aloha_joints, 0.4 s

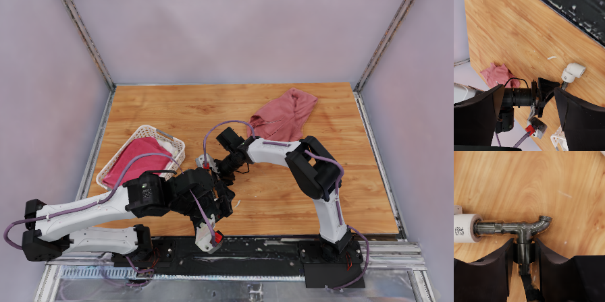R joints 45 120 78 -25 -43 -56, 236 77 21, -30 69 -66, 93 37 -4, 29. L joints -74 57 58 -50 9 82, 89 43 215, 3 -66 -75, -36 69 -63, 74. Camera -182 18 953, 52 1 -86, 1 -100 -1
[-1.289, 0.988, 1.007, -0.874, 0.153, 1.429, 0.85, 0.792, 2.094, 1.355, -0.438, -0.758, -0.977, 0.33]

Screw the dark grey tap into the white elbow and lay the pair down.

[-1.289, 0.989, 1.009, -0.870, 0.155, 1.428, 0.85, 0.795, 2.092, 1.345, -0.441, -0.732, -0.972, 0.62]
